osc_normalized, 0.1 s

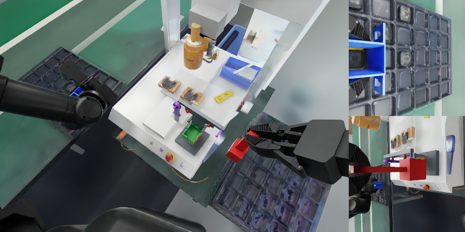R 324 -135 355, 27 63 -73, -92 39 -1, 10. L 453 454 78, 23 67 -70, 95 -33 -1, 50. Camera 160 -9 711, 42 12 -90, 26 -96 0

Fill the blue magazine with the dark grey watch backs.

[0.000, 0.000, 0.000, 0.000, 0.000, 0.000, 1.00, 0.004, -0.001, 0.040, 0.000, -0.005, -0.001, 0.20]
